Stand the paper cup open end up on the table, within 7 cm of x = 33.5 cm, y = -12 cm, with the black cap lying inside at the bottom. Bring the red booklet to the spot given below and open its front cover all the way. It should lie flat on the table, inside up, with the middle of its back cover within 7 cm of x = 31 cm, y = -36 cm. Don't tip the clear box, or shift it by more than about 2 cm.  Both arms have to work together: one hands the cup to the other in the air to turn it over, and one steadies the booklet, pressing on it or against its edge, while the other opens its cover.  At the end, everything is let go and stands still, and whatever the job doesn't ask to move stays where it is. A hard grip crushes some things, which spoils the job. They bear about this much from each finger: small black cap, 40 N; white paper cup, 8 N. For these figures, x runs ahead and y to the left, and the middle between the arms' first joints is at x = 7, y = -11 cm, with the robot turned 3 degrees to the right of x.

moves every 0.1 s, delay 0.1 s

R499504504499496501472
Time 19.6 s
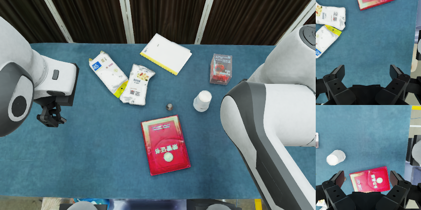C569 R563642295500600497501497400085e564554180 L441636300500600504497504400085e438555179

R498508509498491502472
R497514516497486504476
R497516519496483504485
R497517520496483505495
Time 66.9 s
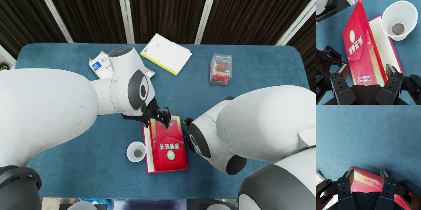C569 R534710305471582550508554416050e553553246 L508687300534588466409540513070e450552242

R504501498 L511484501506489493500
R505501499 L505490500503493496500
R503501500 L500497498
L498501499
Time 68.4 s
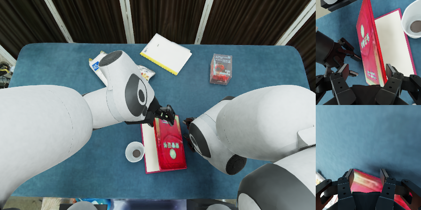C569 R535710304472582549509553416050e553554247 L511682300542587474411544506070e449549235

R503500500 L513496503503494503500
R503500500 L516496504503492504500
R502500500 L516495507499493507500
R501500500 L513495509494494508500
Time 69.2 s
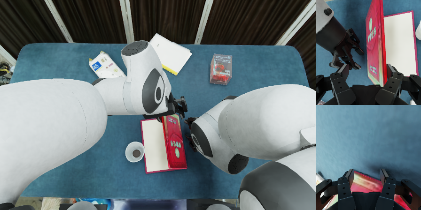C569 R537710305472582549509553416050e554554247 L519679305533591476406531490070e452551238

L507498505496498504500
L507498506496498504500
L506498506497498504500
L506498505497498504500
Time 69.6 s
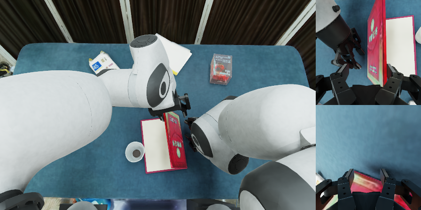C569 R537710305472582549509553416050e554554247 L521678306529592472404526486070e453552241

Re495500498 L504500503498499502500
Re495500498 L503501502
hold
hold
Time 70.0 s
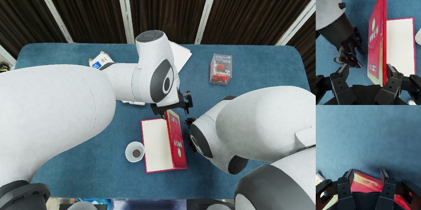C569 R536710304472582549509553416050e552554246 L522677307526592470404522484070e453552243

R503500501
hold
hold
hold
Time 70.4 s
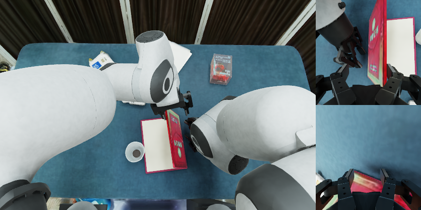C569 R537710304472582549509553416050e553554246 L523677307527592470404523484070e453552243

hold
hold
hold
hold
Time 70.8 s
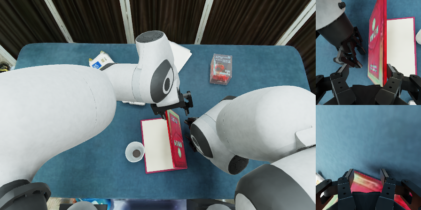C569 R537710305472582549509553416050e553553246 L523678307527592470404523484070e453552243

hold
R503496500 L500500500500500500460
R506493501 L500500500500500500460
R515486502500497500500 L500500500500500500460
R521481502500493499500 L500500500500500500460
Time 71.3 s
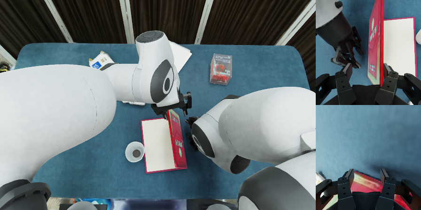C569 R539709305472582549510553416050e554553245 L523678307527592470404523484053e453552243

R528483500500489498500 L500500500500500500460
R528487497501486498500 L500500500500500500461
R530491493501485498500 L499500500500500500470
R532490492501485498500 L499500500500500500479
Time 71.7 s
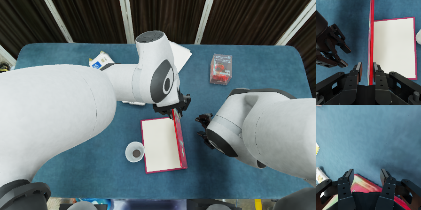C569 R550703305466583544526553420050e560550237 L523678307527592470404523484016e453552243

R533489491500486498500 L500498500500500500488
R532491489500486499500 L500496500500500500494
R520495492500491499500 L500495500500500500494
R520495491501491499500 L504496501499496501494
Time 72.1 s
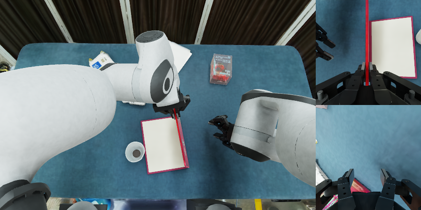C569 R563700301461584537543553427050e566548231 L523677307527592471404523484006e454552243

R524495490501486497500 L509497501499491502494
R533494486501485498500 L516498502499487504494
R531494485501486499500 L520499503499484504494
R524496484501485498500 L519499504498483504494
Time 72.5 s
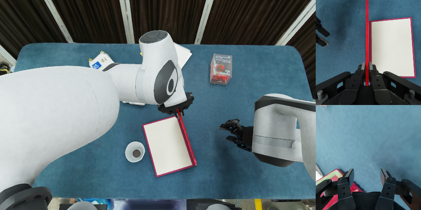C569 R574698297457585530558552438050e571547226 L527676308528592473407519469006e454553243

R523497485501485497500 L516499505498482504494
R523498482501485498500 L514498504498483504494
R523498479501485498500 L515498503498483504494
R523497477501485498500 L512499503498483504494
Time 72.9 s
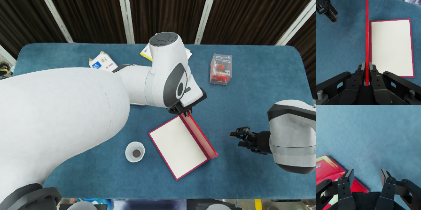C569 R583698289454586521573550453050e573547223 L534676310529593478418513445006e456553244

R521497477501485497500 L511500504498483504494
R517497480501485497500 L509499503497483504494
R514498483501485497500 L508499503497483504494
R508498488501484498500 L506499503497482503494
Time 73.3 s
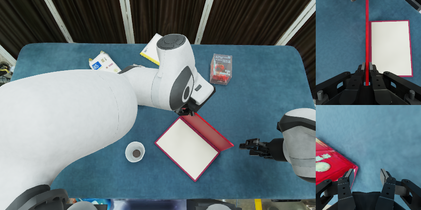C569 R591697280454588511584547472050e575547220 L538676311530594482434506425006e458554244

R504499491501485498500 L506500502497483503494
R499500494501485497500 L504500499497483502494
R496502495501485497500 L502499498498482501494
R492502496501485497500 L499499495500482500494
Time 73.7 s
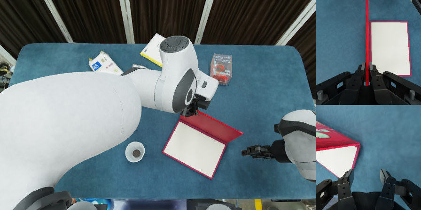C569 R592697276455589501589545493050e575547219 L541676312531594485457500410006e459554244

R490503496502485497500 L498499492500483501494
R486505496501492498500 L499498490500482501494
R482506497 L499498491500482500494
R478506499 L497498490501482500494
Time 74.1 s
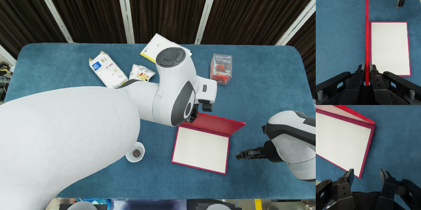C569 R587699274458591495590542508050e574547220 L540676309533594493482499402006e458552239

R474506500 L496499488501482500494
R472507500 L499499490501486500494
R474507500 L499499493501491500494
R480505502 L499499496500494500494
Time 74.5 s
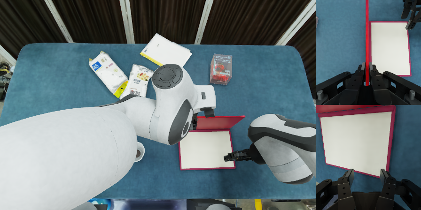C569 R576702273458591495590542507050e573547221 L539676305534594502505500400006e456550234

R491509502 L499499498
R500513501 L500500498
R503514501 L500501500
R501510503 L500502500
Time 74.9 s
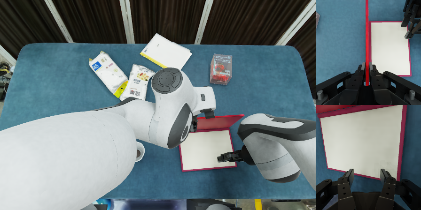C569 R572706272458591495590542507050e572548226 L539676304534594503509500400006e456550233

R500505503
R501505501
R501506502
R500506502
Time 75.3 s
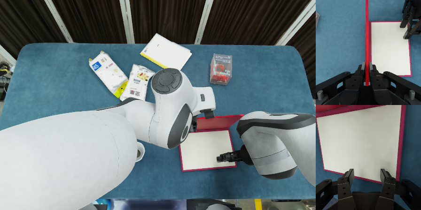C569 R572709273458591495590542507050e571549233 L539677304534594503509500400006e456550234

R500506502
R501506502
R500505501
R500502501
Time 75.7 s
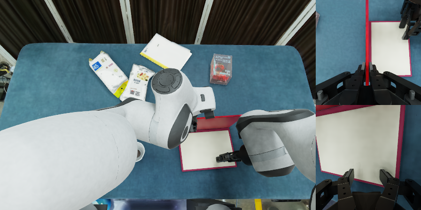C569 R572712273458591495590542507050e570550237 L539677304534594503509500400006e456550234

hold
hold
hold
hold
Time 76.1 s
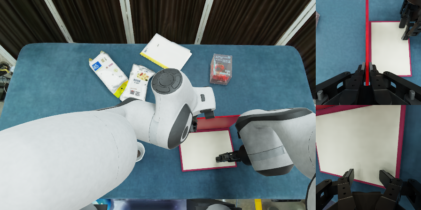C569 R572712273458591495590542507050e570550238 L539677304534594503509500400006e456550234

hold
hold
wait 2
L501500500499500504525
L501500501499500509525
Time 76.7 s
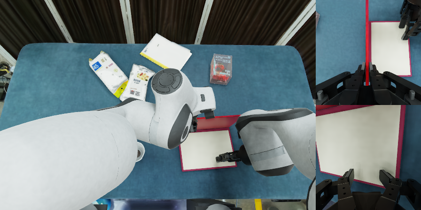C569 R572712273458591496590542508050e570550238 L539677304533594503509500400007e457551234

L501500502499500515523
L500500504499500518515
L500501503498500520506
L501500504499500519500
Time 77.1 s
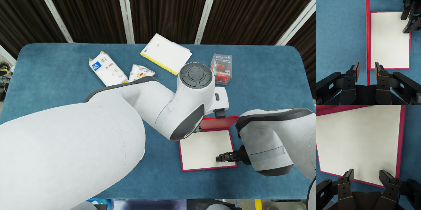C569 R572712273458591496590542508050e570550238 L540676304513599501508500400030e459552237

L499503518493500511500
L497506531486500503500
L495506528488500499500
L497507524489500499500
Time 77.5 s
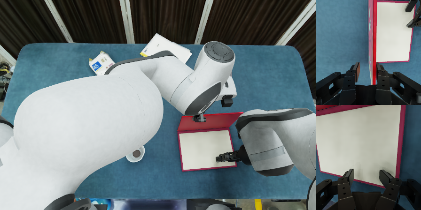C569 R572712273458591496590542508050e570550238 L539678312501599488509488401030e464557246

L502507519487501499500
L499507521490500500500
L495512527490500500500
L499514520488501500500
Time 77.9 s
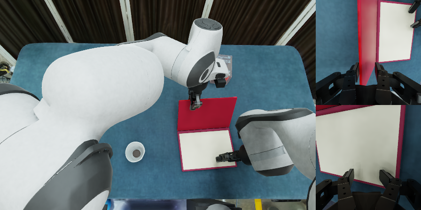C569 R572712273458591496590542508050e570550238 L538681321502596474509473404030e467564258

L500510519490500500500
L497516524491500499500
L498517518489501499500
L499514516491500500500
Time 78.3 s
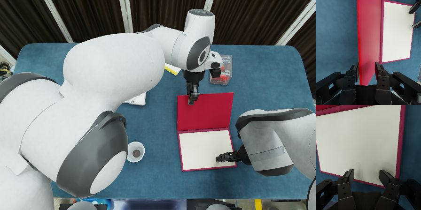C569 R572712273458591496590542508050e570550238 L538687328504591460508459409030e470574268

L497519520492500500500
L498519517492500500500
L498516514493500500500
L497521514494500499500
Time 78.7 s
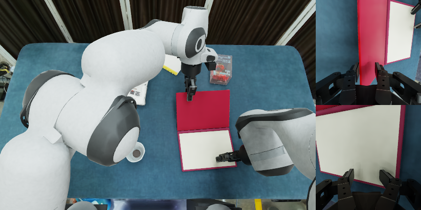C569 R572712273458591496590542508050e570550238 L537695335504586449508449415030e472588278

L498519511494500500500
L499521512495500500500
L498523511
L497516507
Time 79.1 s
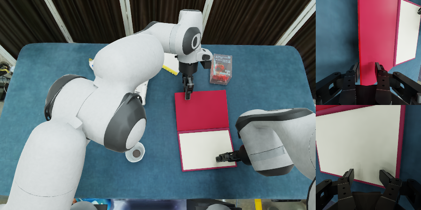C569 R572712273458591496590542508050e570550238 L537704339505582443507443418030e474602284

L497514506
L497512509
L497509511
L497501513
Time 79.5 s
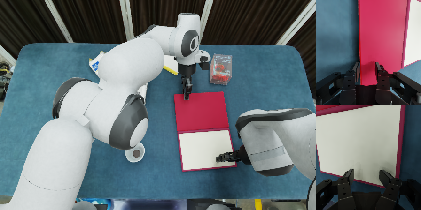C569 R572712273458591496590542508050e570550238 L537709342506582443507443418030e474608286

L496499513
R500492500 L496493513
R500484500 L496486512
R499472500 L496472508
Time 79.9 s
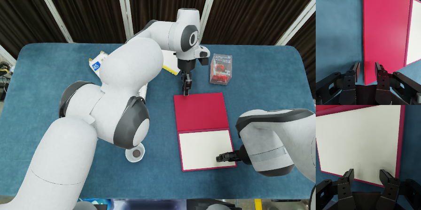C569 R572710273459591495591542508050e570549234 L537707347506582443507443418030e475613287

R499466498 L496465503
R499464498 L496462500
R499465498 L496463500
R499481498 L496481500
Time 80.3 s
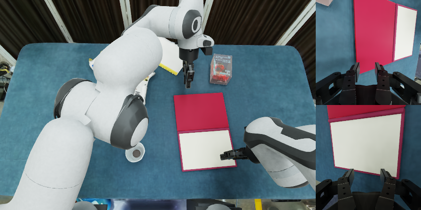C569 R572696274458591496590542508050e572547210 L537692348505582443506443418030e474608286

R499494498 L496497500
R499503498 L497506500
L498504501
L498500502
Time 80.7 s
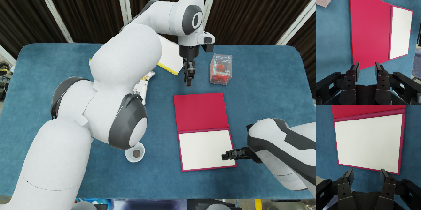C569 R573693273459591495591542508050e569547203 L537689348505582443507443418030e474606286

L497500501
L497501501
hold
hold
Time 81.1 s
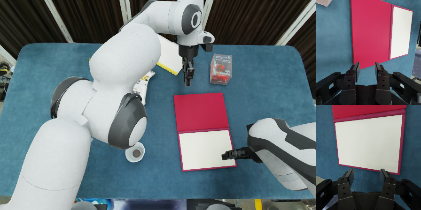C569 R572693273458591496590542508050e569547203 L536689348505582443507443418030e474606286

hold
hold
hold
hold
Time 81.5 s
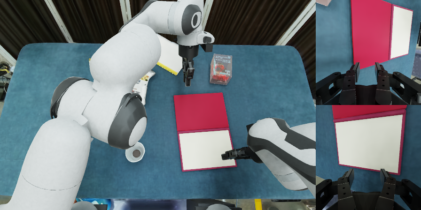C569 R572693273458591496590542508050e569547203 L536689348505582443507443418030e474606286

hold
hold
hold
hold
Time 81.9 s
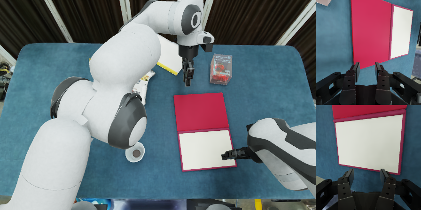C569 R572693273458591496590542508050e569547203 L536690348505582443507443418030e474607286

hold
hold
hold
hold
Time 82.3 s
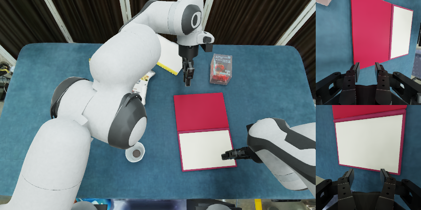C569 R572693273458591496590542508050e569547203 L536690348505582443507443418030e474607286

done
